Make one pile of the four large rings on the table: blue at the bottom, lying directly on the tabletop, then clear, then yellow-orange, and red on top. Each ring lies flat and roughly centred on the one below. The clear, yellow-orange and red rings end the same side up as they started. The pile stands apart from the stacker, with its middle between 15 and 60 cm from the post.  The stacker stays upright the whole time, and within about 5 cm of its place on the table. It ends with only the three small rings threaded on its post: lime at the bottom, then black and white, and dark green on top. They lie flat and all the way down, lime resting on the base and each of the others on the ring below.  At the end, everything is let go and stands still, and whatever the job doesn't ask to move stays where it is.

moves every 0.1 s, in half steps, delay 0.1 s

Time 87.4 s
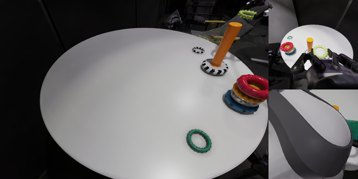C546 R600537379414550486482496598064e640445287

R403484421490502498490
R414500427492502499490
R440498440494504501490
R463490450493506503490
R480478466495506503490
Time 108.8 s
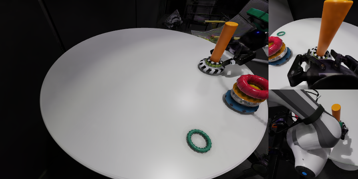C546 R582578365414550492491500600088e632452295

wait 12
R510496500
R523490496
R552472485500496500500
R576456474500494500500
R587430439500482502500
R585410408499474504500
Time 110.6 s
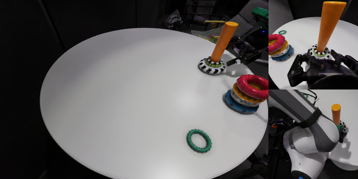C546 R590576364415551491489500599088e634450293

R555398372499460504500
R526394350499450504500
R484400338499442504500
R456406337500436502500
R426420343500432502500
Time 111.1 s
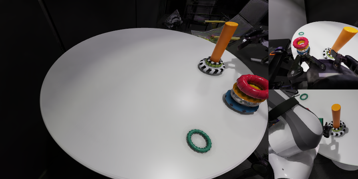C546 R595560342420550466462501592088e638441283

R406432352500430502500
R389450365500428500500
R381464376500426500500
R372486392498426500500
R365502409498424500500
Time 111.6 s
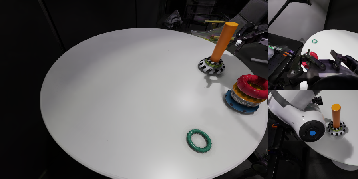C546 R573552318442551437426499567088e631438275

R365534428496426499500
R367564440494428497500
R386600448493436497500
R405626453493444497500
R436636461493456497500
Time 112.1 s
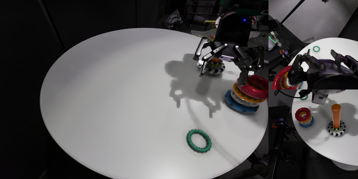C546 R547561302472552419405499532088e616447281

R457638469494466499500
R480622478496478499500
R493604482498484500500
R509574485500488500500
R516552489502490500500
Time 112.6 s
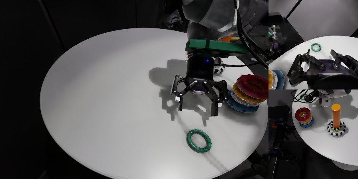C546 R541582295482549414402500520088e605460289

R515528495502492498500
R511514498504494499500
R508508500502494498500
R508506500502494498500
R509506498502494498500
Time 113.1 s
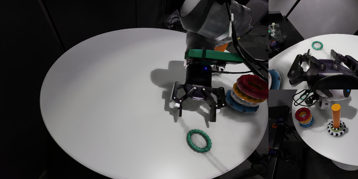C546 R542585295483549414402500520088e604462291

R509506498502494498500
R509506498502494498500
R506504499
R504504501
R504502503
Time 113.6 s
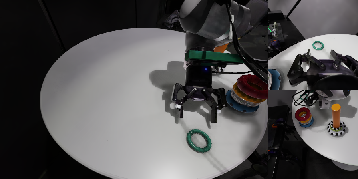C546 R543586294486550414401500517088e603462290

R503502505
R501500504
hold
hold
hold
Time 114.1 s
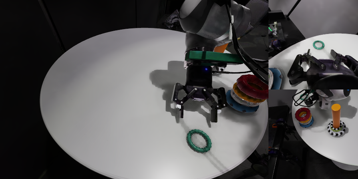C546 R543586294486550415401500517088e603462290

hold
R498500491
R497502483
R496504469
R494506458
R491508449
R490506445
R488504445
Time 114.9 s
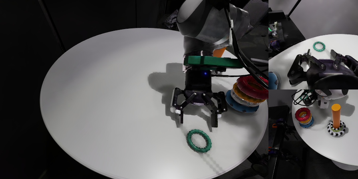C546 R542588289488550414401502514088e601462289

R488502445499506504500
R492498454499506504500
R497496461500506502500
R499492473502506502500
R499490482502508502500
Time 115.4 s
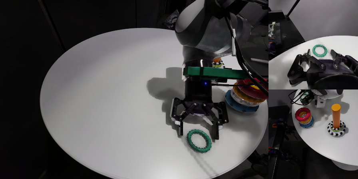C546 R542590283489550414401501514088e600462287

R499490484502508502500
R497490485500506502500
R496490487500506502460
R496490487500506502460
R498492489500506502460
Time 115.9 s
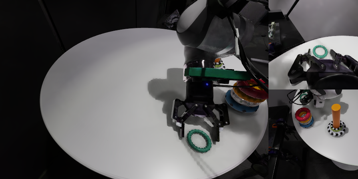C546 R541589282487550414401501515075e601461286

R501496492500504502471
R503498496500502502480
R500498500500502502480
R499498504500500502480
R497498504
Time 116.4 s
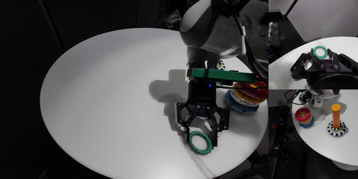C546 R542589280486550415401500517065e601459285

R497498504
hold
hold
hold
hold
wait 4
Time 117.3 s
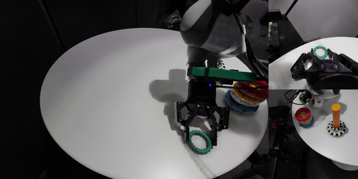C546 R541588281485550415401499517065e602459285

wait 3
R509490496
R516478493
R521444498498502498490
R526410503
R533376531498512498490
R540354556501522496490
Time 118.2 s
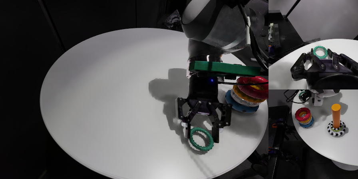C546 R541581282484549414402498517065e606455284

R549354583501532494490
R555360598499540494490
R559374605497546495490
R557386608494552497490
R559400609494556497490
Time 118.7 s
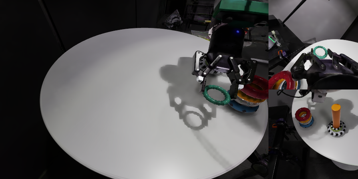C546 R550557303466551421408498538065e618444279

R560406611494556497490
R562412614494558497490
R564416616494560499490
R565422620494562499490
R568430623492564500490
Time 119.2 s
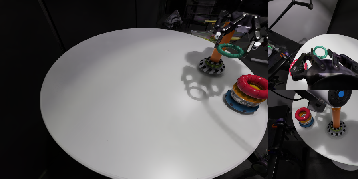C546 R562542328441552438427498568065e629439276

R569444629492564500490
R568456637494562501490
R560478636494554499490
R550494632496548497490
R539510615494534497490
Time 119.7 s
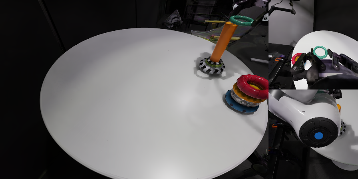C546 R577533352422550462455498589065e635438276

R530522601494526497490
R520526577494516499490
R514526558494510499490
R505518538496508499490
R499508524496506499490
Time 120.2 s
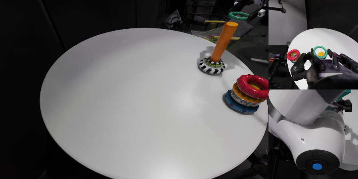C546 R582537364419550469463499593065e636440281

R497502518496504499490
R497498514
R497500514496504499490
R498500512496504499490
R498502510
